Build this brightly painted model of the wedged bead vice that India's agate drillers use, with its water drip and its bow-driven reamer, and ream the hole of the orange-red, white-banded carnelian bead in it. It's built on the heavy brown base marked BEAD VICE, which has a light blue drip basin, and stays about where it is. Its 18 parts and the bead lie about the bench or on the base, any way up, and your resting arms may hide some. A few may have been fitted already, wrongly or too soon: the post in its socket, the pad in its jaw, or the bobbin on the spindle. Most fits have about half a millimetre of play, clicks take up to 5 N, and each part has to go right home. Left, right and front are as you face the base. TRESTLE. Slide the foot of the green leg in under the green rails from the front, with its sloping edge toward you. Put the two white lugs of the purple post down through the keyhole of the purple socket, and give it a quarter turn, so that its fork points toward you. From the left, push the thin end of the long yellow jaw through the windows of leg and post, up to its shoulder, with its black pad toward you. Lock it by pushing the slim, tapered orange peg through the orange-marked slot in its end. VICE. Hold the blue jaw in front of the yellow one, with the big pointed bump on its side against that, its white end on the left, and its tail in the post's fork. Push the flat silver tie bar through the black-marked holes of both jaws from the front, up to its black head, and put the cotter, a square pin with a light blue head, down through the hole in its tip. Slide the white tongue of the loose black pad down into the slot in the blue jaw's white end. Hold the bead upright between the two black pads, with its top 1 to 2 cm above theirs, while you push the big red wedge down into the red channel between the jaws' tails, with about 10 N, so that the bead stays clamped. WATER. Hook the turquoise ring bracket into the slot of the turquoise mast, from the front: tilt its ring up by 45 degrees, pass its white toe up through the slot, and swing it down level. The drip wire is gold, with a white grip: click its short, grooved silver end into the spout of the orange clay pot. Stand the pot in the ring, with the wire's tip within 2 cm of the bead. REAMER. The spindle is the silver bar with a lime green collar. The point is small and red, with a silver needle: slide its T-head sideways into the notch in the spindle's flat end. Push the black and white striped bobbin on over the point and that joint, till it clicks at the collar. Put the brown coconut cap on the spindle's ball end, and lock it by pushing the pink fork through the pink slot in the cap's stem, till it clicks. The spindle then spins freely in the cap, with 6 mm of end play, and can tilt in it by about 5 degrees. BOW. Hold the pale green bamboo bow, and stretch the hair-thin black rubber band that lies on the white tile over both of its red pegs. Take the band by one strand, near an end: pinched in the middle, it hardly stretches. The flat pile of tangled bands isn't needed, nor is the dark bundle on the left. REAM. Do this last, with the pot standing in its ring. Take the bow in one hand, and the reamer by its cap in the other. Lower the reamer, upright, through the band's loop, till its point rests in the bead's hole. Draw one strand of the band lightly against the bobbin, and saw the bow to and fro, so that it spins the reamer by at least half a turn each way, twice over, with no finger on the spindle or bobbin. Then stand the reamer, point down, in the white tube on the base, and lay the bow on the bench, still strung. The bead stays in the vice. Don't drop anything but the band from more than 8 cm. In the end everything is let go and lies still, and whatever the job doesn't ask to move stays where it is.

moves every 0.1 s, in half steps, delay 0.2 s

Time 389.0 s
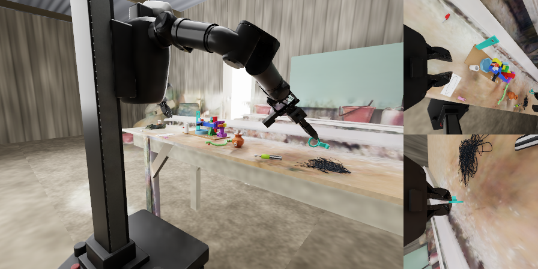C510 R629545475569572501509490599006e530463416 L441536619549585480468496405032e341455589

L487502505
L488502502500504500500
L488502502
L486504503498502502500
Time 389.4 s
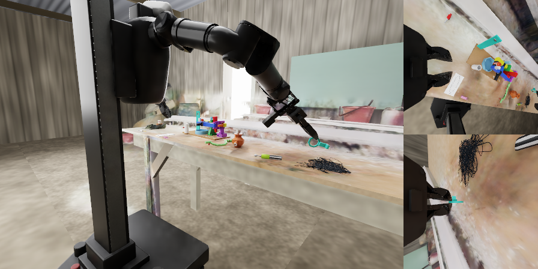C510 R629545475569572501509490599006e530463416 L439536620548585479466496406032e341454589

L492504501
hold
hold
hold
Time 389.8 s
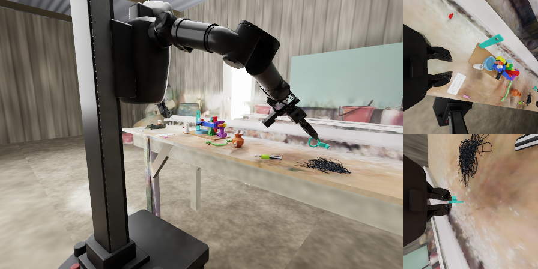C510 R629545475569572501509490599006e530463416 L437536621547585478465495407032e340453589

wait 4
R498496511504500499495e500500498
R492484542516500501495e500500500
R480468587531500502495e500500502
R470446624545500504495e503502504
R455426651556500506495e503502504
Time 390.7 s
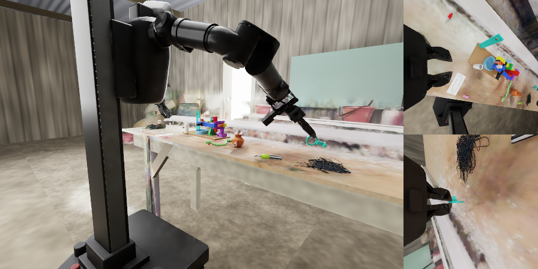C510 R628543481569572507510482598006e530463416 L437536621547585477465495407032e340454589

R443408661563504511495e503502506
R427394662566504516495e503504507
R415386654567504520495e503504507
R404384640566506524495e503504507
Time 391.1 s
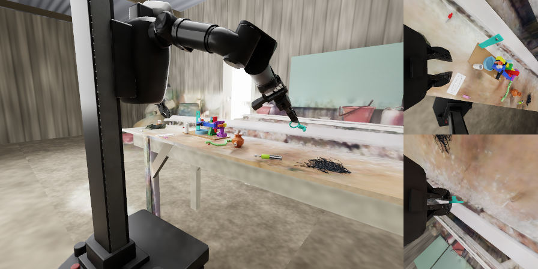C510 R618527510565568534516445582005e531464417 L437536621547585477464495407032e340454589

R393388622560506529495e504504509
R383402601551504533495e504504509
R379416582543502535495e504502509
R377432562535502534495e503502507
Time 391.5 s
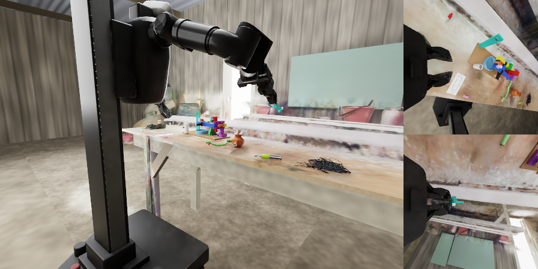C510 R598505537555560559535420549005e532464419 L437536621547585477464495407032e340454589

R378450543526500532495e503502507
R384464530518498529495e503502507
R395476518511498524495e503502507
R412482510507496517495e503502506
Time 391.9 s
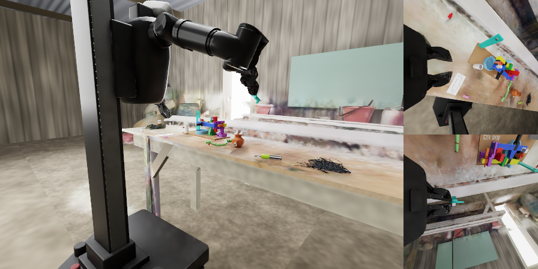C510 R574495547541558570556423530005e532464420 L437536621547585477464495407032e340454589

R432492505503496514495e501502504
R462494501501498508495e500502502
R484494503e500502500
R496496501
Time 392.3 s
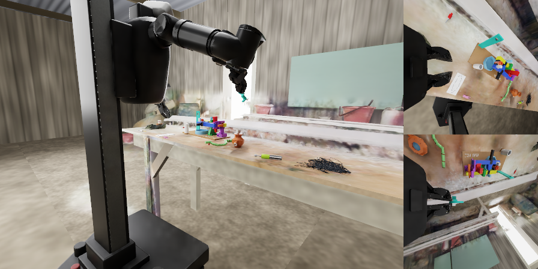C510 R558493548532560573566430529005e533465421 L437536621547585477464495407032e340454589

hold
hold
hold
hold
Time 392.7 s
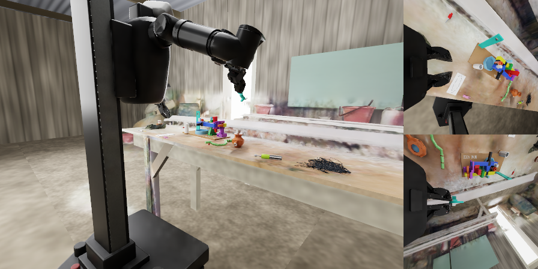C510 R556492548532560573566430529005e533465421 L437536621547585477464495407032e340454589

R501502504502502502495e498504502
R502510510503504507495e498516509
R502524520505506513495e498530521
R500534535508508519495e496542533
R490542553511508526495e497550549
R472546570510508531495e498556567
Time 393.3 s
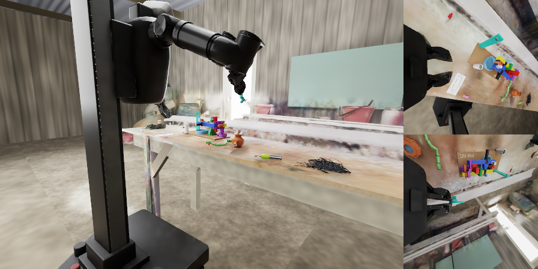C510 R557495551530560574571434524005e533469425 L437536621547585477464495407032e340454589

R454548590508504531495e500556587
R426542614508498531495e501548606
R402538626505492528495e500538622
R377526635502486522495e501524634
